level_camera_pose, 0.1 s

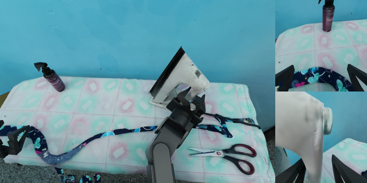R 155 464 273, 59 3 81, 78 24 -58, 45. L -438 479 183, 18 50 85, 98 0 -20, 99. Camera 560, -6 85 53, 100 7 0
R539616318559503581578524442045 L391620296518550585598500480099

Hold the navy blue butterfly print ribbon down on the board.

R537615319558503582579525444050 L391620296518550585598500480100
